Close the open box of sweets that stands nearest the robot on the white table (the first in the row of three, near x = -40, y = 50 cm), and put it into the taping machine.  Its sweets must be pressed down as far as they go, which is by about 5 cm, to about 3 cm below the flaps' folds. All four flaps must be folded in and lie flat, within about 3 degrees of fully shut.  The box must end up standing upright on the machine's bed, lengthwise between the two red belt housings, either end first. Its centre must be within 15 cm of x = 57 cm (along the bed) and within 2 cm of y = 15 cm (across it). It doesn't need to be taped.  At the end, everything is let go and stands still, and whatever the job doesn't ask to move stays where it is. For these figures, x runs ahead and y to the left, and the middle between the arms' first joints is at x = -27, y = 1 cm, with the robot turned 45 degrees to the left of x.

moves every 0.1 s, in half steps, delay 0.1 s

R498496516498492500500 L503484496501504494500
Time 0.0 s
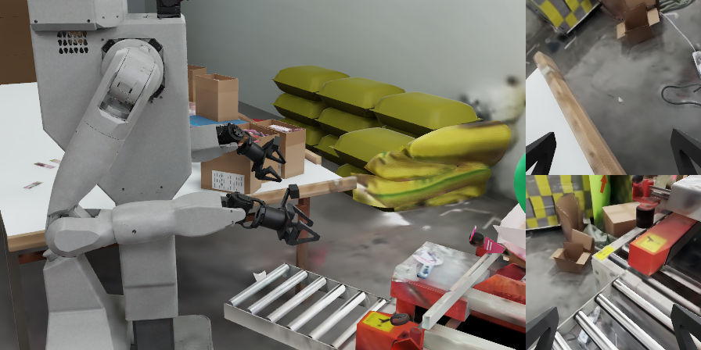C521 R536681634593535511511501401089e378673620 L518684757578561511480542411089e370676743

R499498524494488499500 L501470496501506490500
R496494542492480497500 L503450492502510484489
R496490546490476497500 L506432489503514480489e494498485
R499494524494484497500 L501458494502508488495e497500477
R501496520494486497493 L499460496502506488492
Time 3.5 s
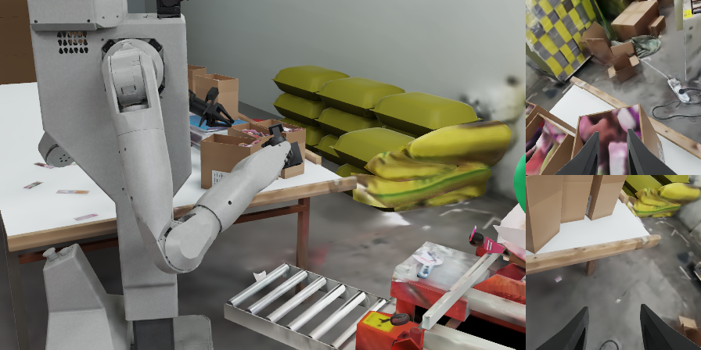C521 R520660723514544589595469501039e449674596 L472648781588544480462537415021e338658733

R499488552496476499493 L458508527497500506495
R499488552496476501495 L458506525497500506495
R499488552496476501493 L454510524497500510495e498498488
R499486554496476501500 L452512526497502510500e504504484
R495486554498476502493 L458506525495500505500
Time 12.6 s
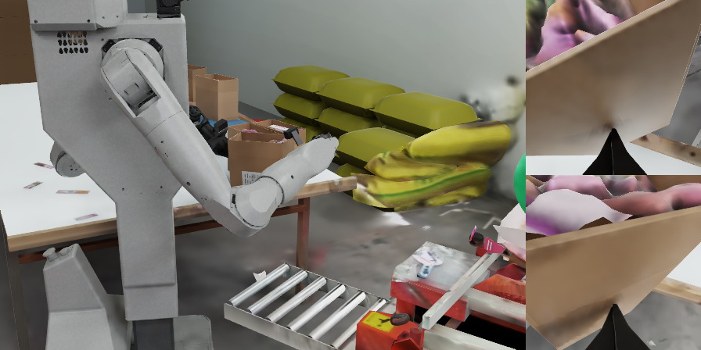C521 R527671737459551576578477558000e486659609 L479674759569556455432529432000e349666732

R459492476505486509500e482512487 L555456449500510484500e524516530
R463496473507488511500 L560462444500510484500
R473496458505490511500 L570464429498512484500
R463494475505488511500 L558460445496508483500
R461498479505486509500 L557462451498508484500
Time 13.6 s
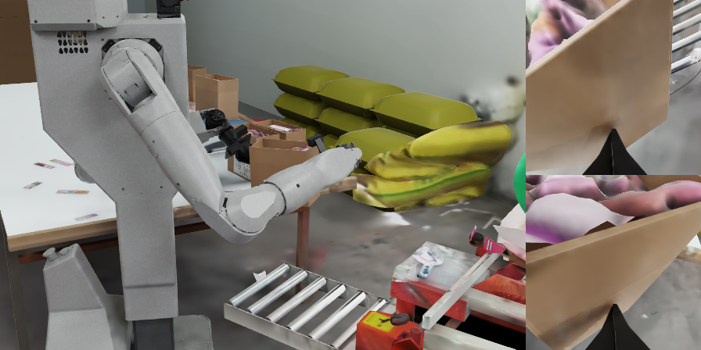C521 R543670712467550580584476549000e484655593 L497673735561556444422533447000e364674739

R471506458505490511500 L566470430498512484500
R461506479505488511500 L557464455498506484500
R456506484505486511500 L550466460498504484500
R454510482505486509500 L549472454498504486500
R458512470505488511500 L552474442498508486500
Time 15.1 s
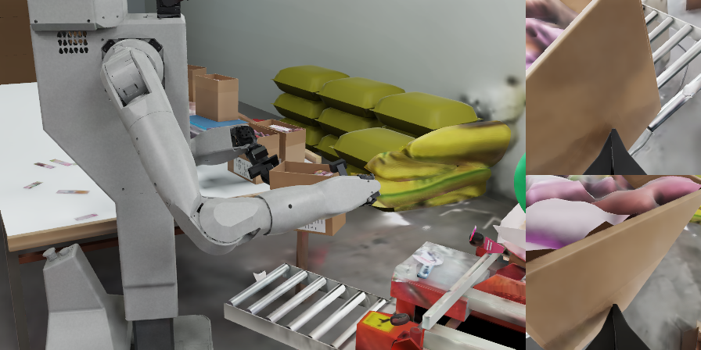C521 R557677671483548586592476531000e472651571 L513681698543557430411538477000e386680742

R445528474505490509500 L542476441494506481500
R443530476505490509500 L542476441494506481500e539506495
R443532476507492509500 L542476441494506483500e539506495
R439534476507492511500 L542478443494506483500
R437538475505492511500 L542478445494504481500
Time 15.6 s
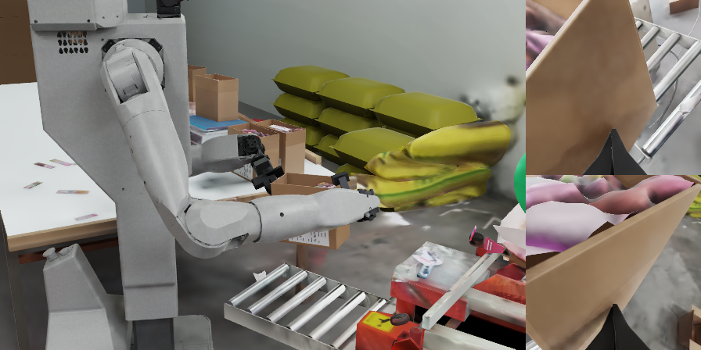C521 R558681659489546588594475524000e466650564 L514685686535557426409540487000e390681741

R435540475505492511500 L540478443493504481500
R436538477505492509500 L540476441492504483500
R436540477505492509500 L540474441492504483500
R436540477505492509500 L543474439492504483500
R436540477505492511500 L541472437490504483500
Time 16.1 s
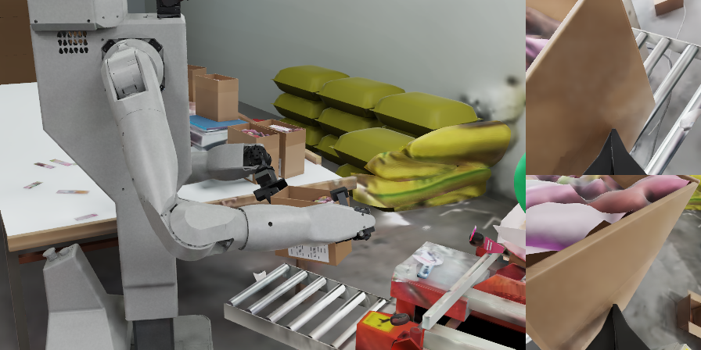C521 R556687646496545589595475517000e459648558 L514691675528558423409541498000e395682739

R438542478505492511500e463508489 L541472435491504481500
R438540480505492509500e463508491 L543470435489504480500
R438544482505492509500 L541470435490504483500
R436546479503492510500 L541470435490504483500
R438544478503492510500 L543466433488504482500
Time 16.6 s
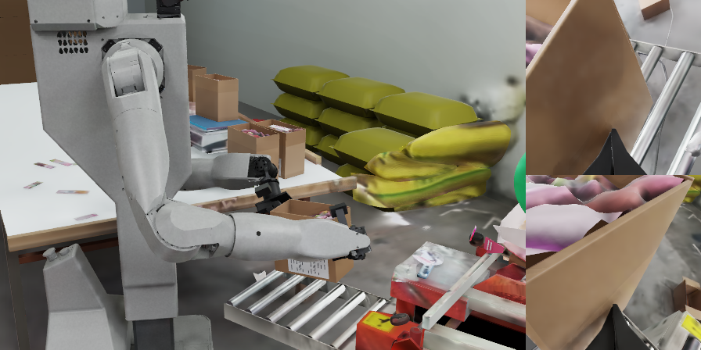C521 R555693631503545589597476509000e452646553 L514698662519558421410543510000e401683736

R440542480505492509500 L546466431488504482500
R440544480505492509500 L546464431488504482500
R441556490505490509500 L545474439486502482500
R441568500503488508500 L545484448486498482500
R443572519503486508500 L545490464486494484500
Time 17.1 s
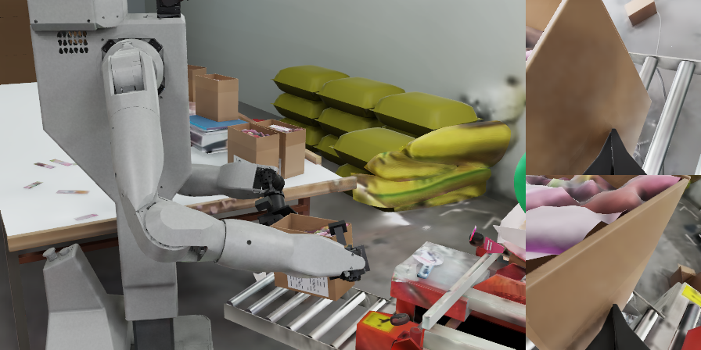C521 R554700620508544590597476503000e448645551 L515704652514558420413545518000e406683734

R443574535503486508500 L544490474486492486500e522500501
R442566539503484510500 L541482479487492488500e520500505
R440558540501482510500 L541476483487492488500
R452540526501486508500 L534472486489492490500
R462530513499490508500 L526478489493492493500
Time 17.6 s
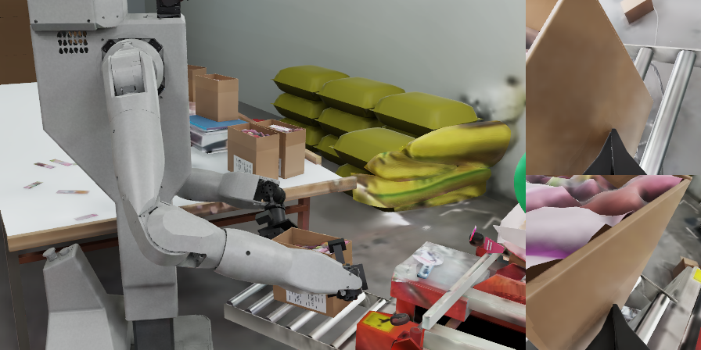C521 R554709619509544589597477501000e448648554 L515712652513558420412545518000e407683735

R471524504497494508500 L517488494495494495500
R482518498497496506500 L508496499498498498500
R500508484497500506500 L490496513500498500500
R520498468495506507500 L474494525502500500500
R521472479490512515500 L475476521504498499500
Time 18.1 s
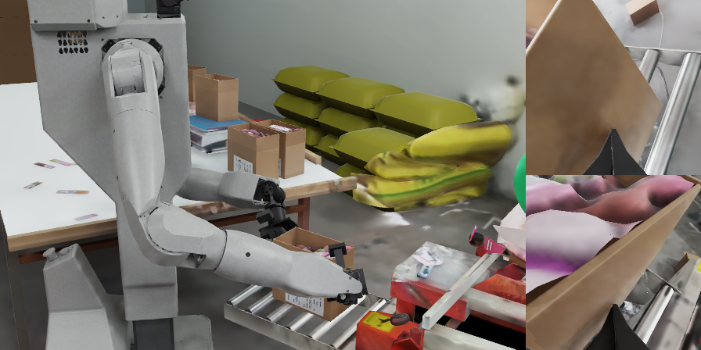C521 R554712615508546588598482500000e448647553 L515709652515556419413547516000e406683736

R513450494485518518500 L478468511506496497500
R502438498483518520500e483466463 L490448503507496495500
R499440494483520524500e484464466 L494440499505494493500
R490448499482520526500 L496438501505494493500
R488450500482520526500 L490442499505496493500
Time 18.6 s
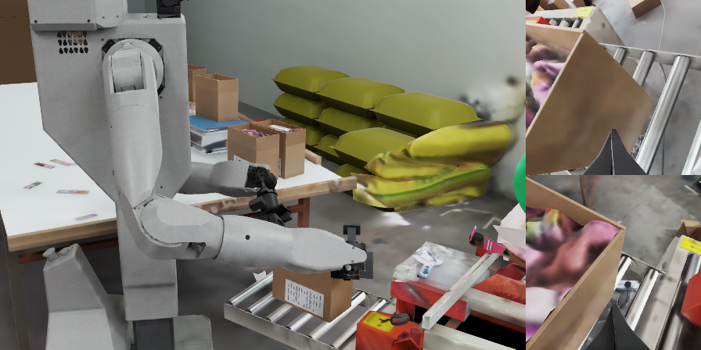C521 R557697614514560579598501482000e448640546 L512698656521560423414548514000e401683739

R490446501482520526500 L488446498505496495500
R494444501481520524500 L492448501505494495500
R486446510481520524500 L496452501505494495500
R481448522481520524500 L494456501505496495500
R476452527483518522500 L496462499503496494500
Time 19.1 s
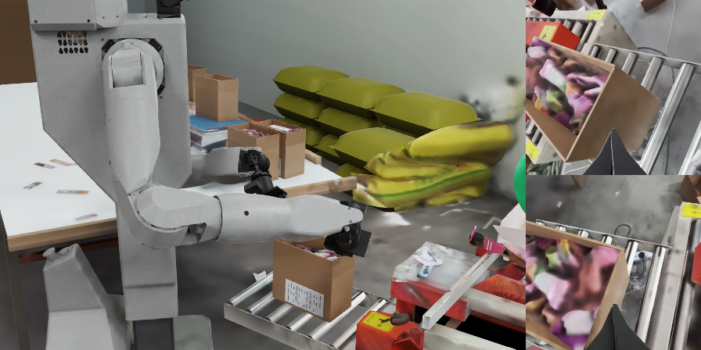C521 R554684616511577563589520460000e448632541 L509686656527563427415551513000e400682739

R474456529483518522500 L498462500503496494500
R479466523488514516500 L498472502e505500507
R485472520490510511500 L498476498
R493486509495504505500 L500488500
R497496506e507488495 L502492500
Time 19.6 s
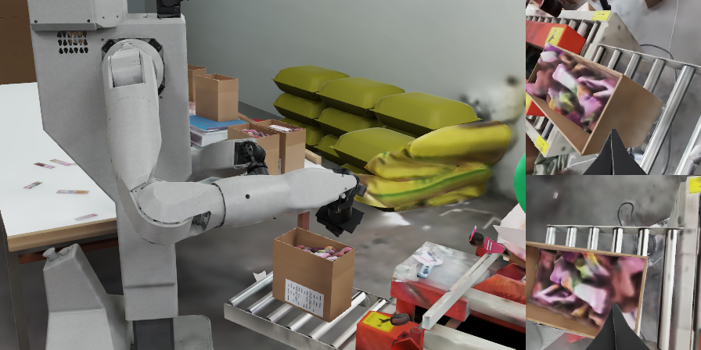C521 R550677621508583555583525450000e450630540 L508681656529563428416552512000e400682739

Re505490495 L502496500
L502496500
L500496498
hold
hold
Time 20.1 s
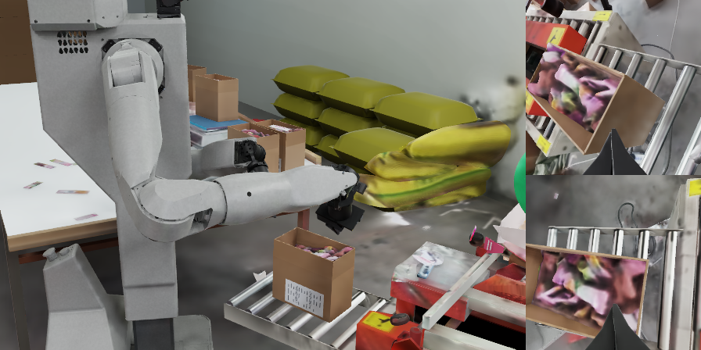C521 R550676621508583555583525450000e451629539 L509681656529563428416552512000e400682739

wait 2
R488504515497502504500
R480506528495504505500
R472508541495506507500
R465506548495504509500e538420471
R475496537491506507500e548408472
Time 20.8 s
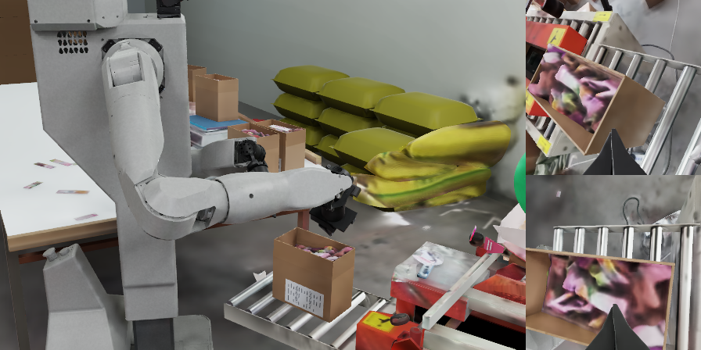C521 R543682628503585553580530448000e453626538 L508681656529563428416552512000e400682739

R481488538489510505500e553408479
R471498549489510509500e558414486
R455506561488510513500e564418492
R453522562486512512500e563430498
R451534562486512512500e562446506
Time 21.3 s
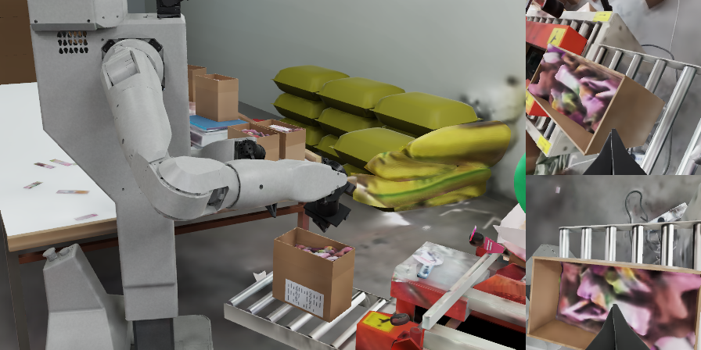C521 R541681634503587550578529444000e459616536 L508681656529563428416552512000e400682739

R456548557486512512500e557460510
R463562548486510510500e552474515
R473576535489508507500e546486516
R482580526493506505500e538498517
R493578519e532508518
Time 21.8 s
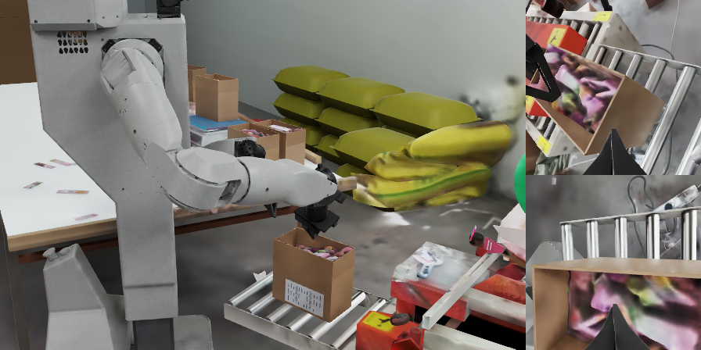C521 R533696642499590545573531439000e466614538 L508681656529563428416552512000e400682739

R509558511
R513546506
R508554503
R502560500
R496564499
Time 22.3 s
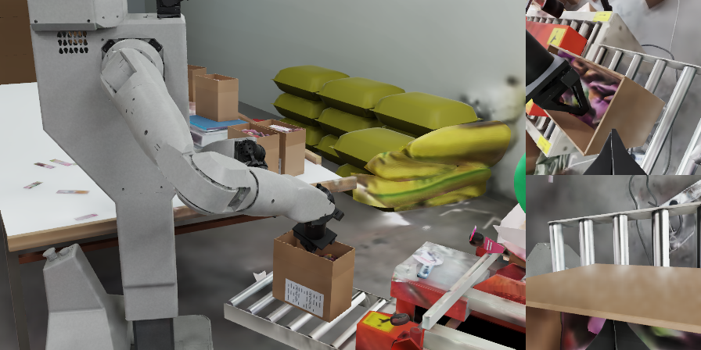C521 R535706643500589546573531439000e470616541 L508681656529563428416552512000e400682739

R496554499e515508512
R498546500e517502510
R498528500
R498526500
R497506495
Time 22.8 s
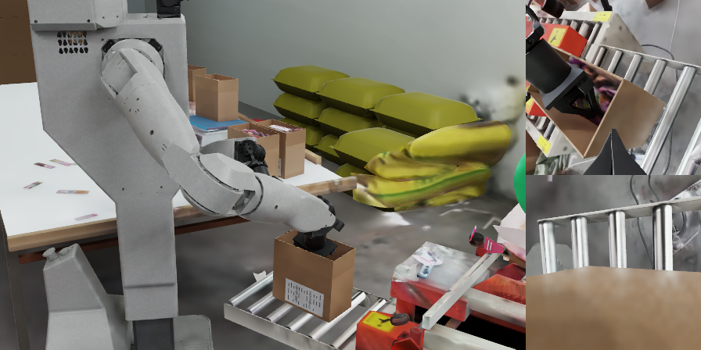C521 R535711644500589547573532439000e471617542 L508681656529563428416552512000e400682739

R495484495
R495458495
R499434496
R505424493
R513420494
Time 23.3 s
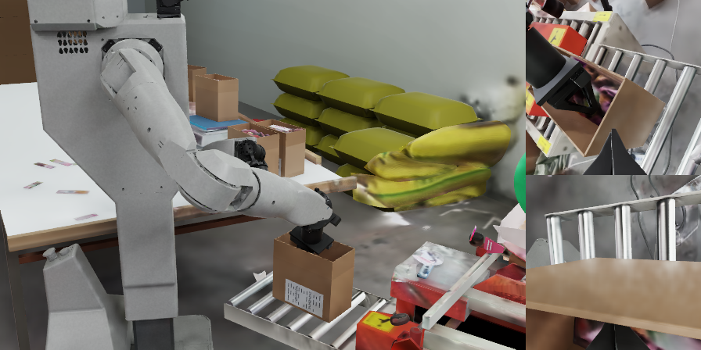C521 R534702643499590544573531439000e471613540 L508681656529563428416552512000e400682739

R505422495
R501424494e498456484
R503454494e504462488
R525456481
R538450471503498496500
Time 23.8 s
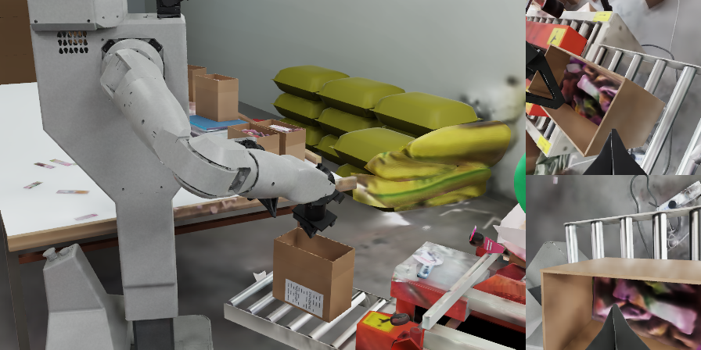C521 R535688641500590544573530439000e470606537 L508681656529563428416552512000e400682739

R543468463504498499500 L500504498503502494500
R550490456504498499500 L501508496506506489500
R553502455 L499514494509510479500
R550502460504500499500 L499520494510514473500
R546504462506498499500e512486504 L497526494512516471500
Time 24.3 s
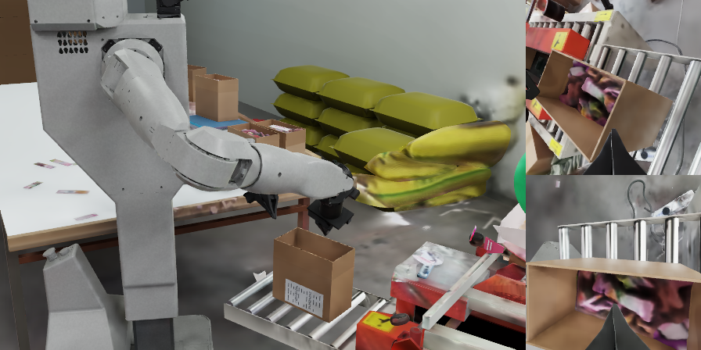C521 R546683632499587548575533442000e471602537 L508682654533562429425563519000e400682743

R546506458e514486504 L497526494514516470500
R554498459504498499500 L499528492514516470500
R559492466506498497500 L499528492514518472500
R549508468504498499500 L501528494514516474500
R541522469504498499500 L503526494512514473500
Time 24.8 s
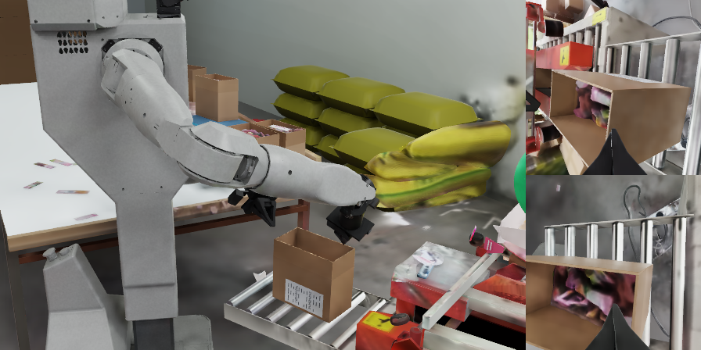C521 R558685622498585552576535445000e473601538 L508686651540559430448577536000e401681750

R523542483 L509538491508510483500
R505558495 L516552488505506493500
R480548515 L531542480
R464534529 L538522471
R456520539 L544510461
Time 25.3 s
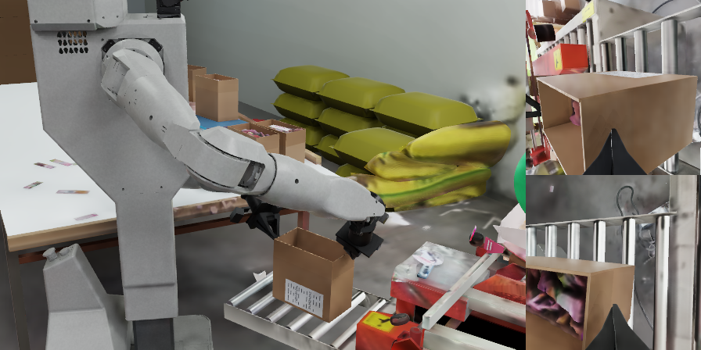C521 R558695621499585553576535445000e475604540 L512696647541560431456579542000e405681751

R457518537 L546512462
R461530533 L534532470
R466544528e495528505 L527546479
R477548517e497530510 L514548490
R480552511 L505546497
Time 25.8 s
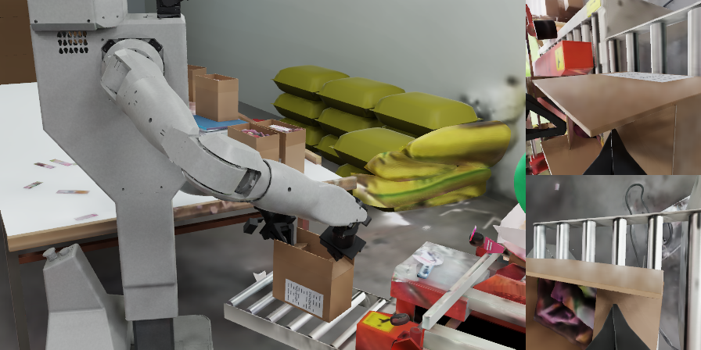C521 R550702629498584554576536446000e474607540 L521702640542558430457580541000e412682745

R491532505 L498528500
R498518502 L496516501
R496496497 L498494502
R495478495 L498472500
R496442487 L500434500
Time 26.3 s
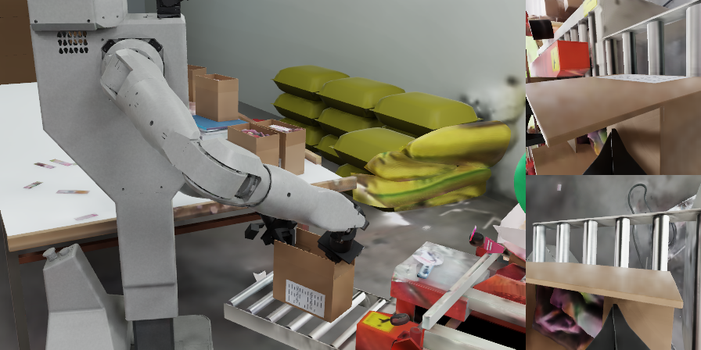C521 R549703629498584554576536446000e472607539 L520703640541560431457579543000e414682743

R494410483 L505402495498498502500
R494412473507506493500 L526404503492494515500
R486428470512512489500 L544424520488490527500
R469458463511512491500 L553446529488486531500
R459476462509512495500 L545456524490488531500
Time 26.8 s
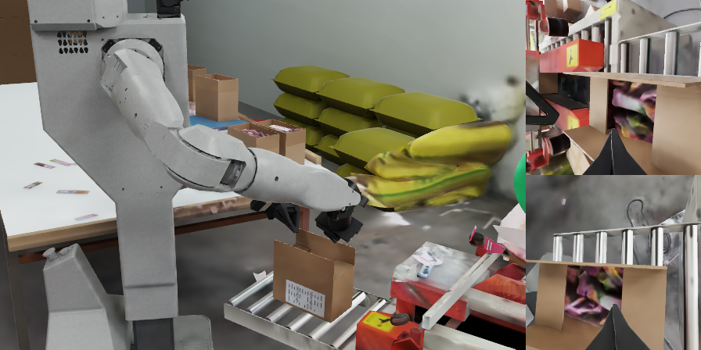C521 R546683624506580559575535444000e463599532 L527682644534562430439572534000e420682738

R470480472507510495500 L532470514493492525500
R480480481507506495500 L525478507494494517500
R491490489 L514490504497496508500
R494498497
L500504500
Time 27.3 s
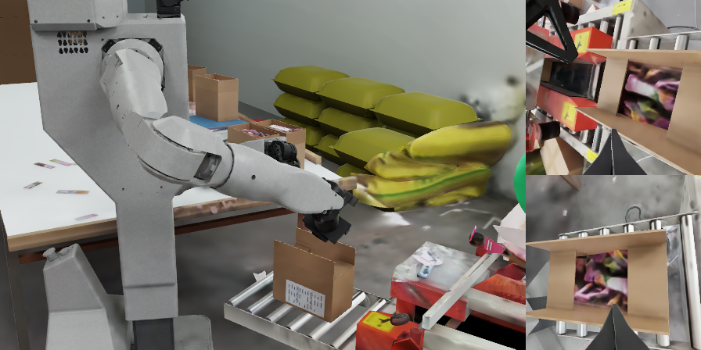C521 R542681619511578561573535442000e455595528 L532677647531563429431567529000e425681734

R497502504 L498506502
L500504502
L500504500
hold
hold
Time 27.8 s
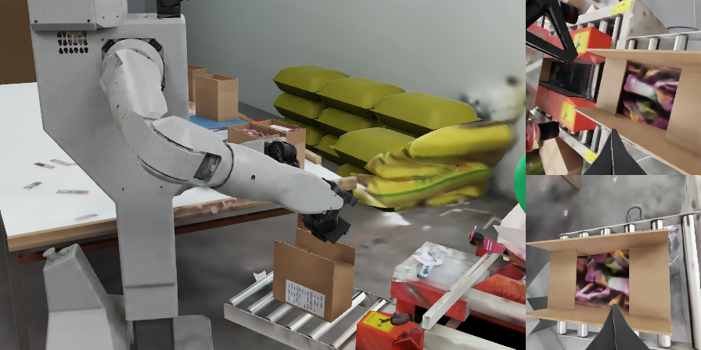C521 R542681620511578562573536442000e455595528 L532678647530563429431566529000e425681733

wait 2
R493502493 L507504505497498506500
R485506488502502498500 L513508510494496511500
R473514478505504497500 L526514518493492521500
R462520467505506497500 L533518523492488527500
R453526459505508497500 L539518523490488529500
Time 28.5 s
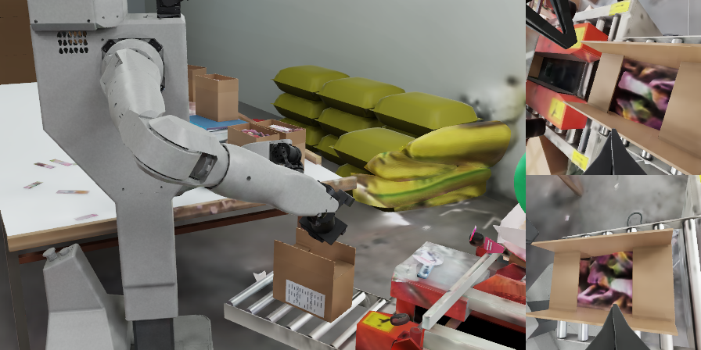C521 R538682618514575564574535443000e452594527 L535682650525564428421557523000e427681732

R455524462506506497500 L539514521490488529500e536492501
R468534471504504499500 L528528514493490521500e527494512
R480546481502504498500 L520540513496494512500
R494552499 L505554505499498506500
R503556510 L491562495
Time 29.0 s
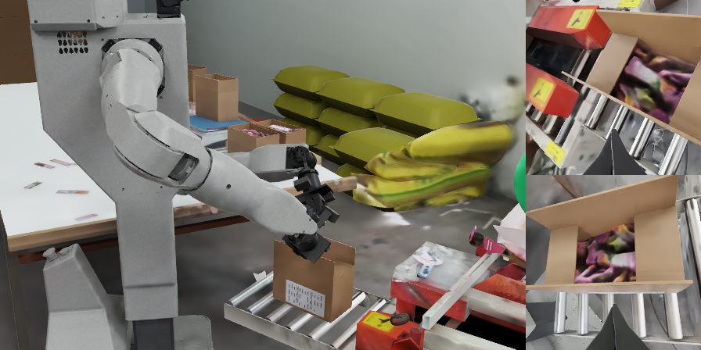C521 R531692614518572567572536441000e447593525 L542690653520563425411544513000e432680731

R521532525 L477534477
R529506538 L466508465e483504506
R533506541 L463508459e483504508
R539512542 L467512463
R534528535 L475530476
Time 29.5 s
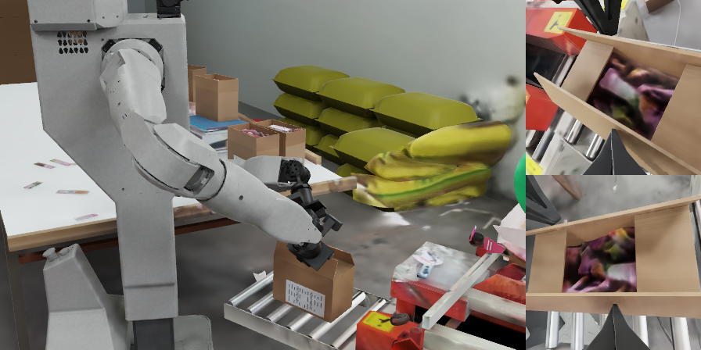C521 R537698622518572567572537441000e454600529 L535695644519563425411544514000e428681730

R525540528 L478542481
R512542516e516538516 L485544488
R505540505e506532513 L489546494
R492534499 L496526501e500500516
R491524493 L498516502e504500515
